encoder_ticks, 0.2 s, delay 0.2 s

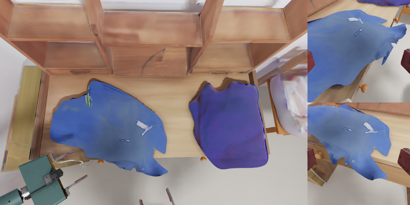R joints 133 -121 18 86 -55 -74 -132, 579 69 137, 85 28 -44, 32 -95 -1, 86. L joints -134 -28 114 -123 -89 36 39, 693 330 140, 42 -76 -50, -87 -48 0, 86. Base. Camera 742 90 788, 24 -4 -97, -4 -100 3
3566,667,2254,3029,1423,1209,547,86,528,1732,3340,652,1034,2459,2488,86,0,0,2048

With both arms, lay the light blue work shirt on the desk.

3566,667,2254,3029,1423,1209,547,86,528,1732,3340,652,1034,2459,2489,86,20,-2,2053
